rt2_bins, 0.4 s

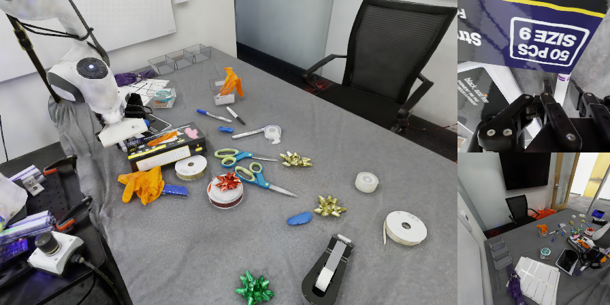R 361 112 14, 2 34 -94, -100 5 -1, 30. Camera 283 -725 590, 39 64 -66, 82 -57 -7

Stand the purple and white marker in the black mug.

0 128 128 129 128 128 127 254
